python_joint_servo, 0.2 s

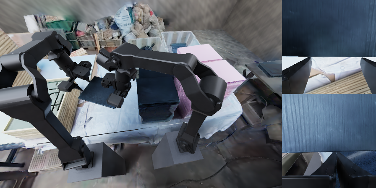R joints 48 100 86 -66 -1 -15, 238 35 329, 10 14 -99, 89 -46 3, 0. L joints 5 107 95 -80 9 121, 339 235 324, -4 -16 -99, -90 44 -3, 59. Camera -80 -8 766, 58 -9 -81, -14 -99 0
right.servo_j([0.837, 1.737, 1.499, -1.160, -0.016, -0.261])
right.gripper.move(0.000)
left.servo_j([0.089, 1.873, 1.653, -1.405, 0.156, 2.120])
left.gripper.move(0.059)

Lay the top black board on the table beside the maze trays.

right.servo_j([0.869, 1.769, 1.503, -1.117, -0.012, -0.196])
left.servo_j([0.097, 1.902, 1.643, -1.389, 0.167, 2.173])
left.gripper.move(0.060)
